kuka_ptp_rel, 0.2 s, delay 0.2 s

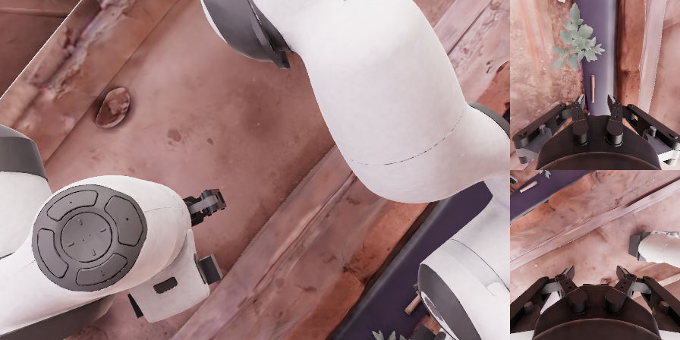R joints 0 -41 -1 -154 0 113 45, 161 -86 313, -1 1 -100, -49 -87 0, 85. L joints 1 35 33 -101 -24 129 36, 569 41 127, -1 0 -100, -99 12 1, 47. Camera 244 -14 961, -6 7 -100, 81 58 -1

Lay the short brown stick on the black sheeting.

L: GRIP(47.2)
